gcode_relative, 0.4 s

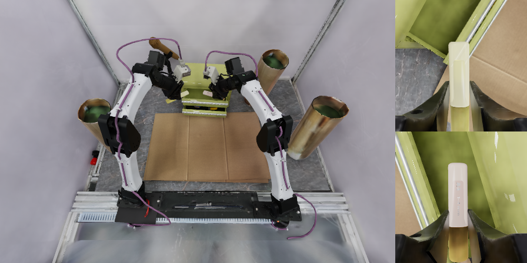R 517 -10 157, 33 66 -67, 93 -32 15, 23. L 462 162 202, 35 -56 -75, -85 -52 -1, 23. Camera -98 6 853, 49 7 -87, 8 -100 -3

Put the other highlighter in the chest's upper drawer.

T1 G91 G1 X-3.8 Y0.3 Z-15.9 A0.0 B1.8 C-2.7 S17.4
T2 G91 G1 X0.0 Y0.0 Z0.0 A0.0 B0.0 C0.0 S15.9
